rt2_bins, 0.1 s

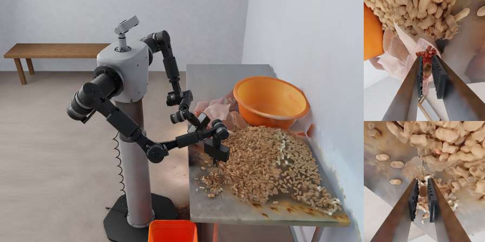R 574 -102 75, 1 9 -100, 95 -31 -2, 13. L 441 134 102, 23 59 -77, -41 -66 -63, 12. Camera 865 -1475 1314, -28 78 -56, 94 34 0

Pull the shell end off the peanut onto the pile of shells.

0 132 121 122 124 129 127 228 129 128 129 130 127 128 223
